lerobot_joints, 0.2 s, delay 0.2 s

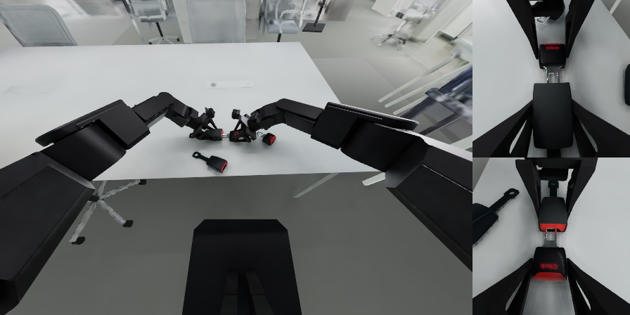R joints -58 17 79 -56 -46 46 21, 606 30 20, 3 71 -70, 100 -2 2, 53. L joints 56 -27 -64 49 19 -70 0, 614 124 18, -4 -72 -70, -100 6 -1, 50. Torso joints 100. Base. Camera 218 27 492, 50 0 -87, 0 -100 0
{"right_j1.pos": -58.5, "right_j2.pos": 16.8, "right_j3.pos": 79.4, "right_j4.pos": -56.2, "right_j5.pos": -45.7, "right_j6.pos": 45.6, "right_j7.pos": 20.6, "right_grip.pos": 53, "left_j1.pos": 56.3, "left_j2.pos": -27.1, "left_j3.pos": -64.5, "left_j4.pos": 48.5, "left_j5.pos": 19.2, "left_j6.pos": -70.1, "left_j7.pos": 0.3, "left_grip.pos": 50, "t1.pos": 100.0, "forward.pos": 0.0, "left.pos": 0.0, "turn_left.pos": 0.0}

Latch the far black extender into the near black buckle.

{"right_j1.pos": -58.9, "right_j2.pos": 13.5, "right_j3.pos": 79.6, "right_j4.pos": -53.9, "right_j5.pos": -45.7, "right_j6.pos": 44.4, "right_j7.pos": 21.9, "right_grip.pos": 12, "left_j1.pos": 56.3, "left_j2.pos": -27.0, "left_j3.pos": -64.5, "left_j4.pos": 48.6, "left_j5.pos": 19.6, "left_j6.pos": -70.0, "left_j7.pos": -0.5, "left_grip.pos": 7, "t1.pos": 100.0, "forward.pos": 0.0, "left.pos": 0.0, "turn_left.pos": 0.0}
